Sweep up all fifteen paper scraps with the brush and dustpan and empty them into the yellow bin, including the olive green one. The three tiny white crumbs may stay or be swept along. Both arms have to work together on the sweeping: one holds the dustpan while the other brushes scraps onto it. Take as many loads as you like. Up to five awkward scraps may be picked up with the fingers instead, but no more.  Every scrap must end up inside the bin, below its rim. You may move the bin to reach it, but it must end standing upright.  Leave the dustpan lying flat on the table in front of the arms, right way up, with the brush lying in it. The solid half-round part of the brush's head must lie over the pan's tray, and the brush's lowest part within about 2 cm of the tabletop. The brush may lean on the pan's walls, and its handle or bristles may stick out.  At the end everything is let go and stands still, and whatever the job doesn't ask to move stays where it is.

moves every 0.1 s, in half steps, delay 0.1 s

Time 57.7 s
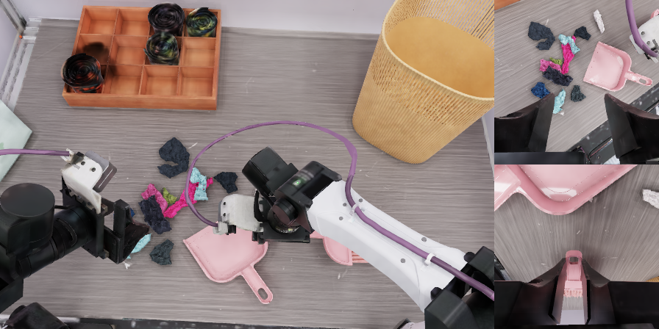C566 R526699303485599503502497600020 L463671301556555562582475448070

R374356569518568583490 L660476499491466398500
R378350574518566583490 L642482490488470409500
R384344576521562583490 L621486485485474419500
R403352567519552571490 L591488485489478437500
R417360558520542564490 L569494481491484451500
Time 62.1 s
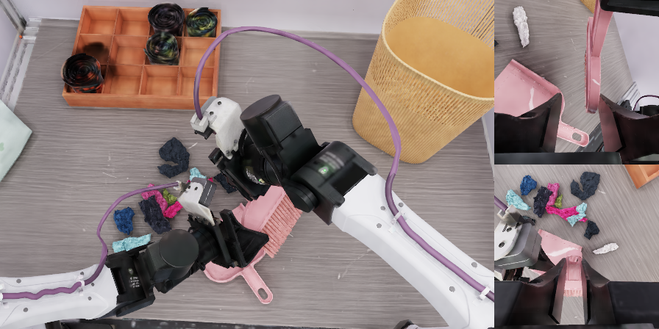C566 R500667318441572536553501585020 L512691300571534561563430466049

L513468520508500493500
L510470517506500495500
L510472517506500495460
L510472517506500495460
L509474514506500495463
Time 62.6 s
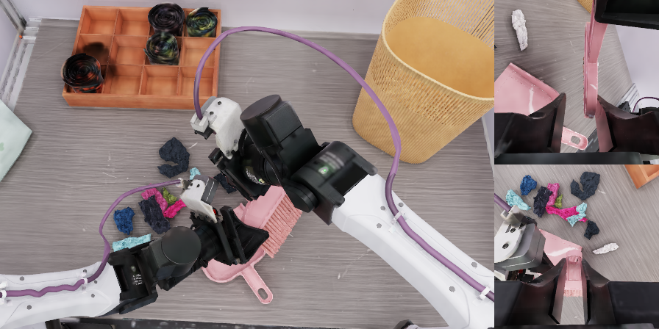C566 R500667318441572536553501585020 L513689301572533561562430465024

L503486512504498498490
L502486511502496497491
L502486511501496496491
L502486511501496496491
L503486510501496496491
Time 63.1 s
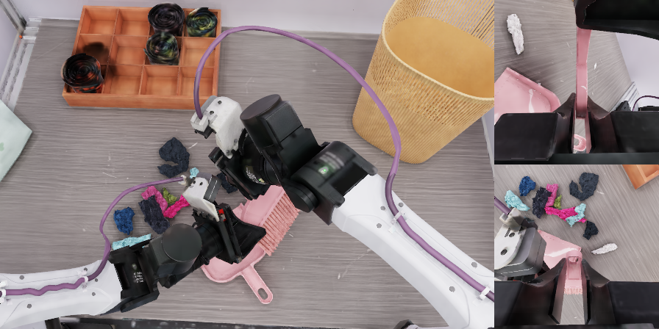C566 R500667319441572537553501585020 L514689302573532560562431463010

L501488508501496496491
R501502496 L502488507501496496491
R501502496 L501488506501496496491
R501502496 L501488506501496496491
R501502496 L501488506501496496491
R501502496 L501488506501496496491
R501502496 L501490506501496496491
R501502496 L501488506501496496491
R501502496 L501490506501496496491
